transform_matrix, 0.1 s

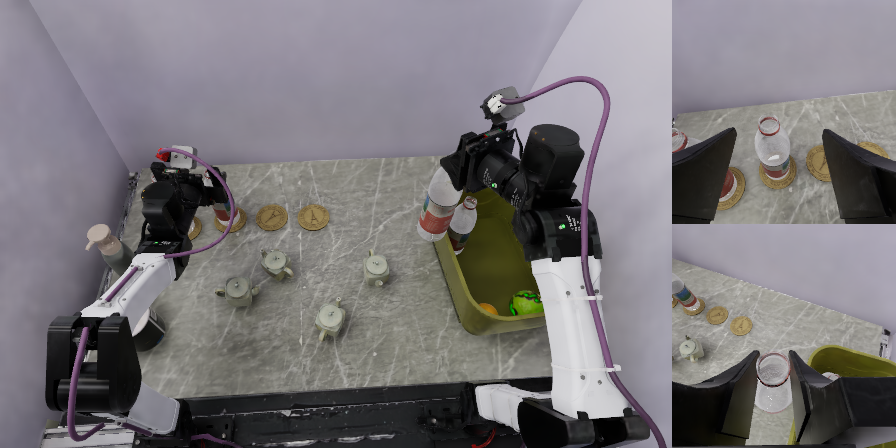R 357 -242 447, 90 37 -23, 38 -93 1, 29. L 504 255 278, 99 -14 -3, -14 -99 -1, 84. Camera -124 -5 955, 57 -4 -82, -6 -100 0
right matrix: 0.208 0.378 0.902 0.357 0.092 -0.926 0.367 -0.242 0.974 0.006 -0.227 0.447; gripper: 0.029
left matrix: 0.028 -0.145 0.989 0.504 -0.010 -0.989 -0.145 0.255 1.000 -0.006 -0.030 0.278; gripper: 0.084

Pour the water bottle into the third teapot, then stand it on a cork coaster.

right matrix: 0.201 0.452 0.869 0.358 0.100 -0.892 0.441 -0.204 0.975 -0.002 -0.224 0.438; gripper: 0.024
left matrix: 0.053 -0.275 0.960 0.477 -0.021 -0.962 -0.274 0.229 0.998 -0.006 -0.056 0.278; gripper: 0.085
